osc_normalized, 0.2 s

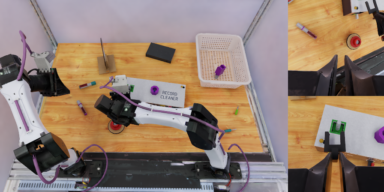R 290 109 170, 91 1 -42, 5 -99 9, 12. L 250 329 284, 54 -50 -68, -28 -87 42, 13. Camera -171 17 974, 50 1 -87, 1 -100 0

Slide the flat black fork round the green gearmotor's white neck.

[0.006, 0.012, -0.109, 0.019, -0.072, -0.096, 1.00, 0.001, -0.002, 0.000, 0.000, 0.000, 0.000, 0.71]
